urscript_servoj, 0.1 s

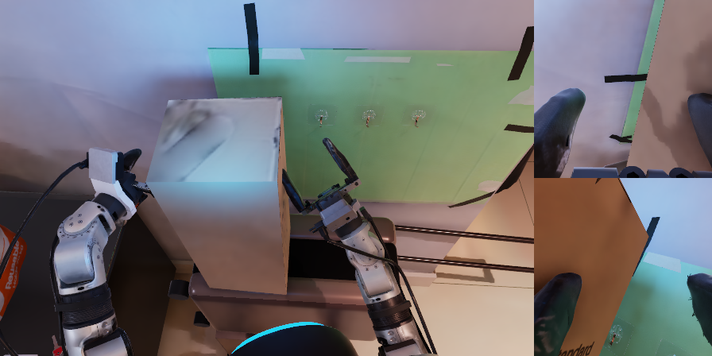R joints -13 -15 -3 -10 -2 -18 12, 357 -124 427, 78 33 54, 12 -92 38, 76. L joints -56 36 -1 20 -33 48 -35, 452 120 405, 76 -62 -22, -61 -79 10, 75. Camera 3 4 946, 55 -9 -83, -26 -96 -6
servoj([-0.2314, -0.2647, -0.0439, -0.1683, -0.0347, -0.3064, 0.2061]) # right
rq_move(10) # right
servoj([-0.9693, 0.6351, -0.0189, 0.3424, -0.5811, 0.8329, -0.6156]) # left
rq_move(14) # left

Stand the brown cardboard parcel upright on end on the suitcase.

servoj([-0.3164, -0.2713, -0.0009, -0.0376, -0.0359, -0.4453, 0.2475]) # right
rq_move(0) # right
servoj([-1.0387, 0.5749, -0.0568, 0.4278, -0.5763, 0.7352, -0.7047]) # left
rq_move(1) # left
